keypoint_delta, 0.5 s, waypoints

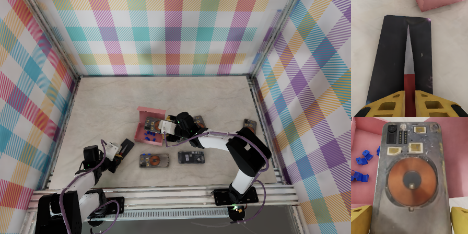R -25 875 464, -65 59 47, 20 -47 86, 72. L -269 949 332, 35 72 59, 88 -3 -48, 9. Camera 965, 2 86 52, 100 -2 0

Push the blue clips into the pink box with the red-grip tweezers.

R500500500503491516496508485 L498498503490499508505498500
